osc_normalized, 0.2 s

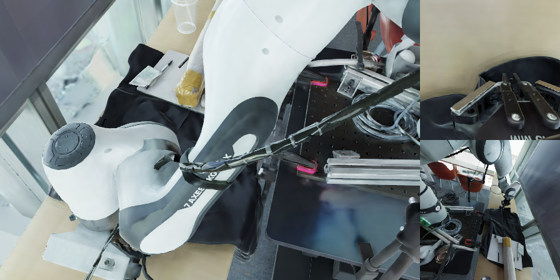R 576 400 54, -1 0 -100, 100 5 -1, 13. Camera 336 586 749, 19 -56 -81, -95 -32 0

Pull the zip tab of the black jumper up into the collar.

[-0.005, -0.008, 0.008, 0.012, 0.002, 0.001, 0.10]
